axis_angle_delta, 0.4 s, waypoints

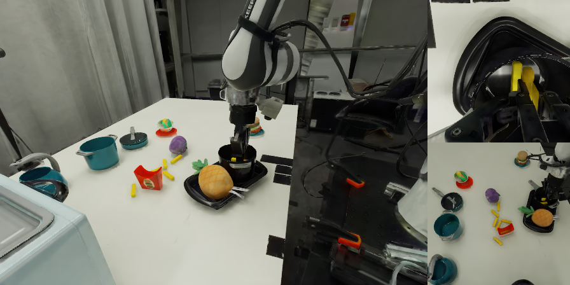R 436 13 69, -3 11 -99, -22 97 12, 11. Camera 183 480 407, 53 -71 -47, -82 -57 -6

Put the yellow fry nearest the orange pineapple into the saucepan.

position: 0.9 0.4 -1.8; rotation: 0.81 -0.49 0.33 0.4; gripper: 0.0
